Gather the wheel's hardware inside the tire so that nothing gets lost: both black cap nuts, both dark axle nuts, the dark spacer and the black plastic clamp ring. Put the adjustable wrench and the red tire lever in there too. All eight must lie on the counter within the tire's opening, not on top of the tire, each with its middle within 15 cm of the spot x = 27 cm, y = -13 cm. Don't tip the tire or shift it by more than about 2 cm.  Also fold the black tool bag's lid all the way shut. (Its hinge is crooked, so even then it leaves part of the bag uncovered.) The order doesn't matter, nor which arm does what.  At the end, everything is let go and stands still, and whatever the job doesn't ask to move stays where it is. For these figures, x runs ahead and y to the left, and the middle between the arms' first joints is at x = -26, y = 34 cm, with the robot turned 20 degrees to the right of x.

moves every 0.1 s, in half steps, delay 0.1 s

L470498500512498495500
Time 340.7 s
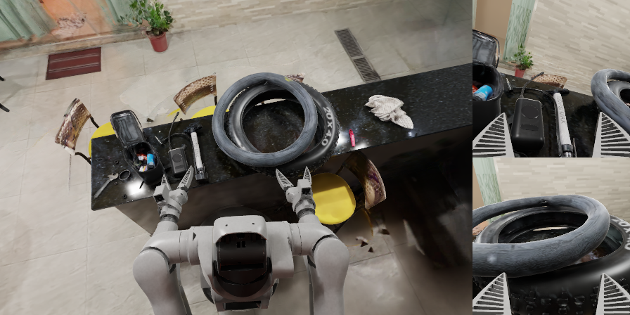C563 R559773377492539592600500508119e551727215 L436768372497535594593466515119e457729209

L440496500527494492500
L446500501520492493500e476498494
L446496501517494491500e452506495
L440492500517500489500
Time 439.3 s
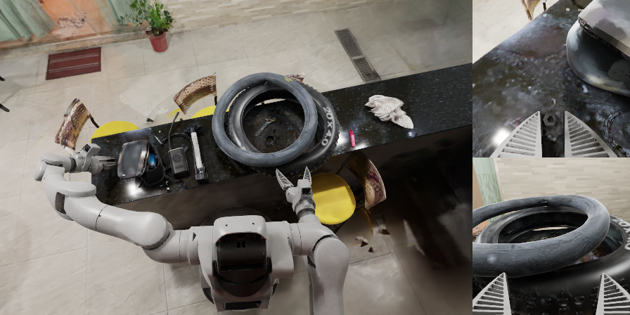C563 R559773377492539592600500508118e551727215 L348805401533583545580500440029e382693324

L500500506e505512510
L500500500
L500500500500500500500
hold
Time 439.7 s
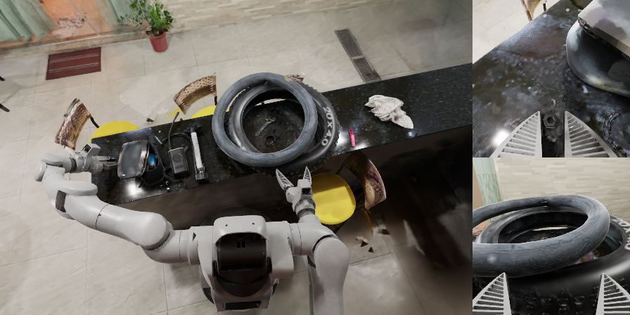C563 R559773377492539592600500508118e551727215 L348805401533583545580501441029e382693324

hold
hold
L498500504
L497498508
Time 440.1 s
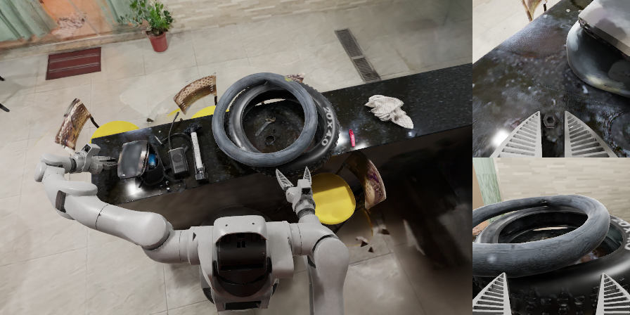C563 R559773377492539592600500508118e551727215 L348805401533583545581500441029e382694324

L500498506500500500495
L502500504500500500495
L502500502500500500493
L502500502500500500493
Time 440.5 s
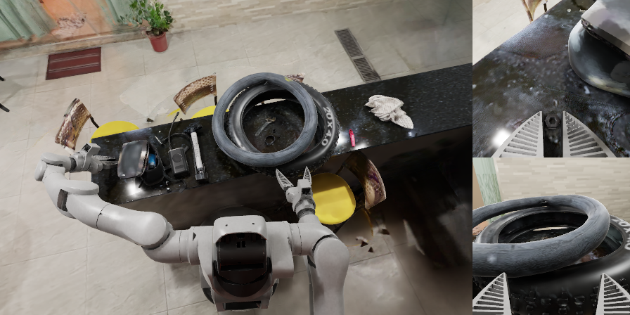C563 R559773377492539592600500508118e551727215 L348805402533583545581500441023e383694325

L500498502500500500493
L500500500500500500493
L500500500500500500495
L500500500500500500495
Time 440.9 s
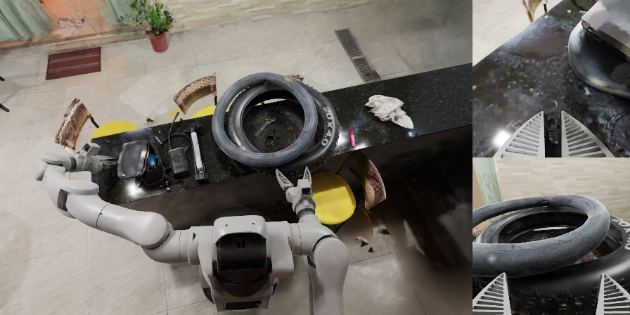C563 R559773377492539592600500508118e551727215 L348805402533583545581501441020e383694325

L500500500500500500507
hold
hold
hold
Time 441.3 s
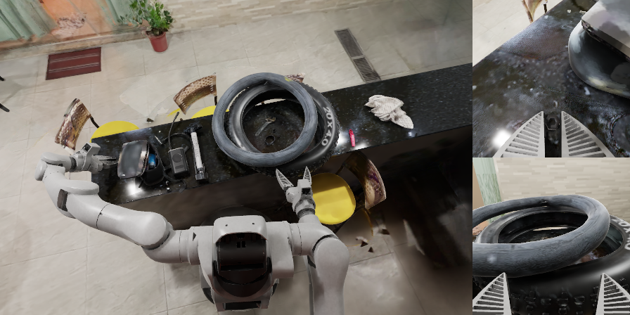C563 R559773377492539592600500508118e551727215 L348805402533583545581501441020e383692325

L499464510498498502500
L497428518496498502500
L503386546500498502500
L509378551500498504500
L525370554500498504500
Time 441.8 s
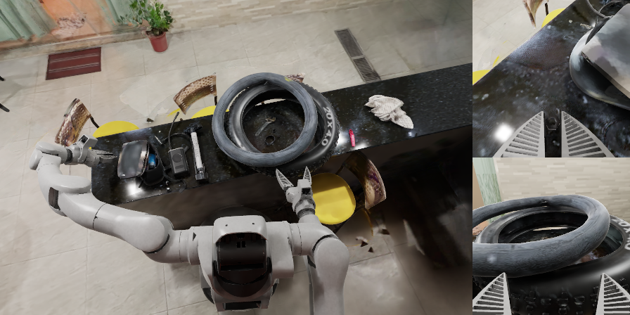C563 R559773377492539592600500508118e551727215 L348793405530586541581500441020e382682323

L535370552500498504500
L557380546500500502500
L576394537500504500500e497434454
L579422523500506498500e493456455
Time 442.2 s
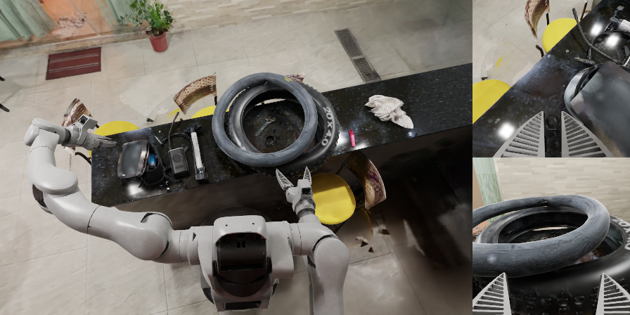C563 R559773377492539592600500508118e551727215 L356771412528588539581500442020e382665318

L574452509500504496500
L568466500498504496500
L570474498496506498500
L572484495496506498500
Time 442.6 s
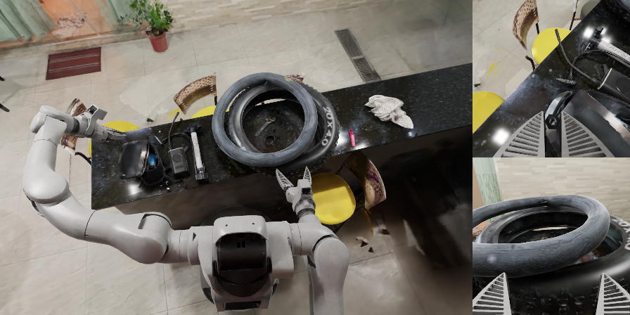C563 R559773377492539592600500508118e551727215 L372761414531588536579497438020e382659311

L575490493494506498500
L573500489494506500500
L573510485492506499500
L573514483490506499500
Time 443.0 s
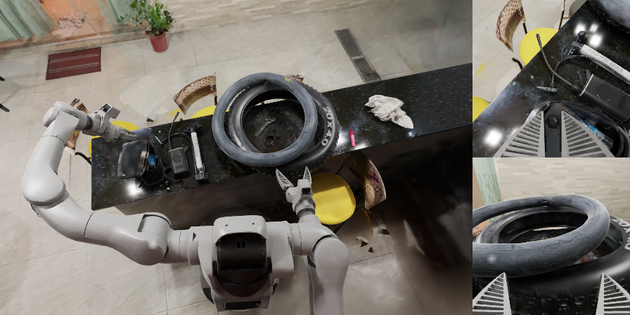C563 R559773377492539592600500508118e551727215 L387762411533589531576494436020e382656310

L571518482490504499500
L571520480490504499500e504498506
L572522478490504499500
L573518483490504499500
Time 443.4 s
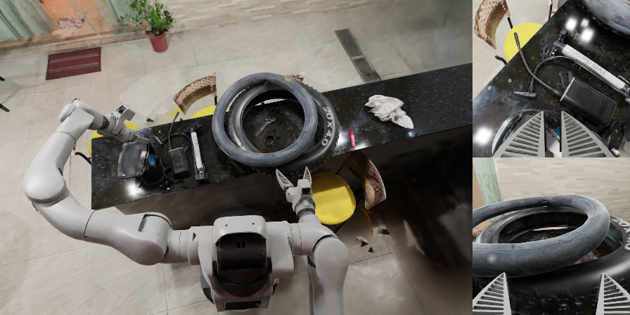C563 R559773377492539592600500508118e551727215 L400765408534591524575489434020e384654311

L575510489492506499500
L575506493494506500500
L572498499494506500500
L572490507496506500500
